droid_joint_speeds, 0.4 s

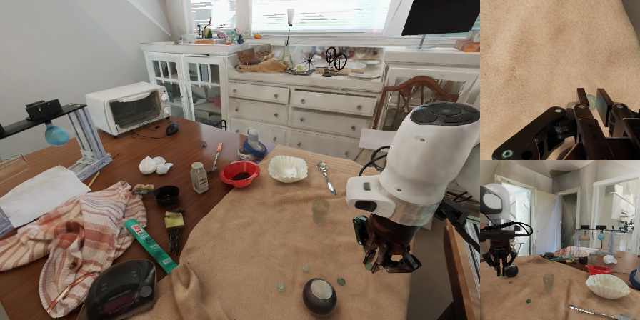R joints 18 -5 4 -167 -10 161 -25, 314 123 73, 2 -5 -100, -82 57 -4, 17. Camera 387 525 529, 45 -72 -52, -86 -52 -3

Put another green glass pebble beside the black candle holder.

[0.13, 0.16, 0.16, 0.16, -0.10, -0.03, 0.43, 1.00]
